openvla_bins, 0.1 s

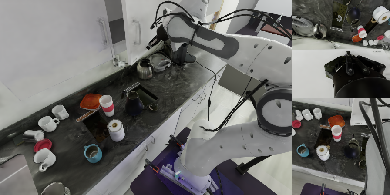R 15 -283 778, -56 26 79, -53 62 -58, 0. Camera 862, 0 -68 -73

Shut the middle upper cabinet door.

126 127 129 128 128 128 0
